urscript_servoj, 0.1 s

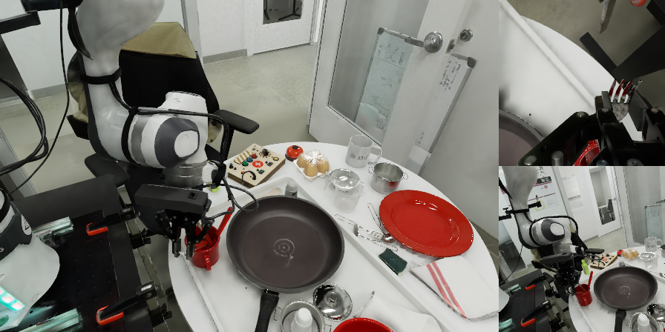R joints 22 30 -16 -154 -32 162 -11, 288 -17 156, -26 -32 -91, -76 65 -2, 24. Camera 213 -458 751, 37 68 -64, 88 -48 0
servoj([0.3811, 0.5172, -0.2845, -2.6827, -0.5537, 2.8301, -0.1837])
rq_move(186)

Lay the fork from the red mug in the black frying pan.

servoj([0.2775, 0.2024, -0.3229, -2.8725, -0.5607, 2.8513, -0.3796])
rq_move(255)
